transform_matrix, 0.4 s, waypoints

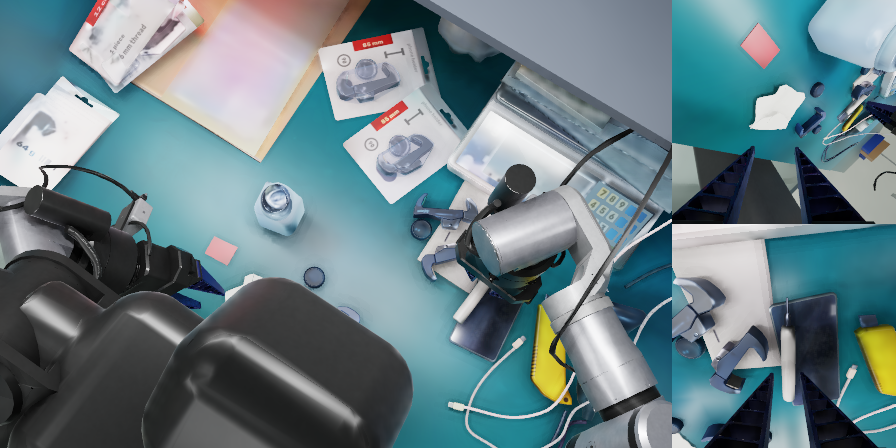R 359 -134 50, -1 0 -100, -8 -100 0, 30. L 125 179 89, 26 -56 -79, 68 -47 56, 45. Camera 87 -59 1286, 18 12 -98, 55 -84 0
right matrix: 0.996 -0.085 -0.006 0.359 -0.085 -0.996 0.002 -0.134 -0.006 -0.001 -1.000 0.050; gripper: 0.030
left matrix: 0.685 0.680 0.260 0.125 0.681 -0.472 -0.560 0.179 -0.258 0.561 -0.787 0.089; gripper: 0.045

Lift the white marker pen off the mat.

right matrix: 0.996 -0.085 -0.005 0.352 -0.085 -0.996 0.002 -0.135 -0.005 -0.002 -1.000 0.036; gripper: 0.031
left matrix: 0.687 0.678 0.261 0.126 0.680 -0.473 -0.561 0.178 -0.256 0.563 -0.786 0.090; gripper: 0.046
